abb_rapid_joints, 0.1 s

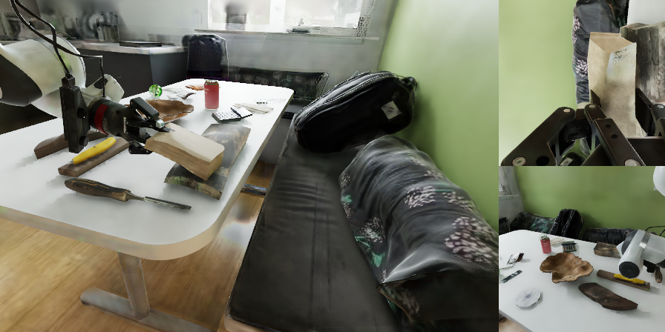R joints 16 38 -5 -128 -92 106 77, 515 -140 88, 29 -93 -22, -6 21 -98, 37. Camera 181 -561 302, 76 46 -47, 54 -84 6
MoveAbsJ [16.2,38.5,-4.7,-127.6,-92.0,106.5,76.8], vmax, fine, tool0;
g_MoveTo 36.8;

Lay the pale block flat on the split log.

MoveAbsJ [16.0,38.1,-4.6,-127.8,-91.9,107.0,76.5], vmax, fine, tool0;
g_MoveTo 0.0;
